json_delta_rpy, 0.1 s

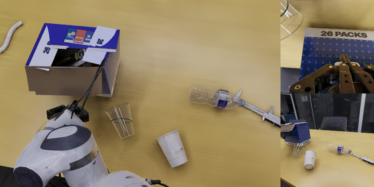R 436 478 135, 70 7 -71, -14 99 -3, 1. Camera 219 216 989, 33 7 -94, 21 -98 0

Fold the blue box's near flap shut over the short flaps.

{}
